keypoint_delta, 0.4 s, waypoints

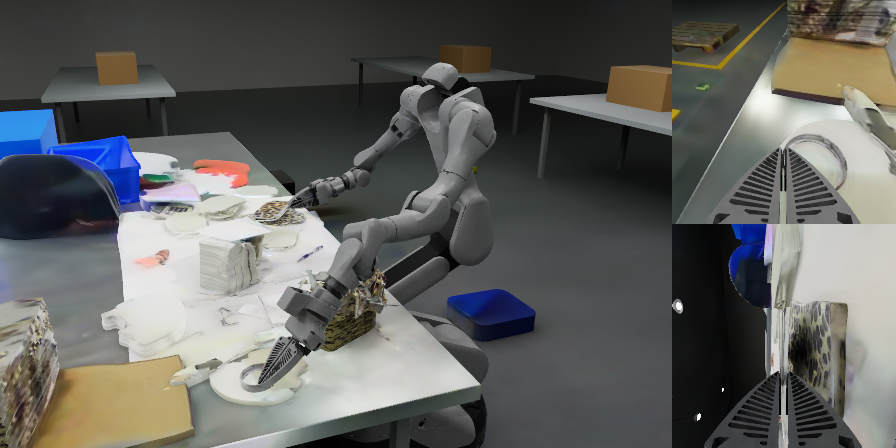R -180 766 2328, -83 20 -52, 17 98 11, 7. L -154 775 1126, -60 70 -38, -53 1 85, 3. Camera 821, 0 34 94, 100 0 0

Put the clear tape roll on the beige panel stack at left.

R499500501503507498500493497 L500513500501497496496498504
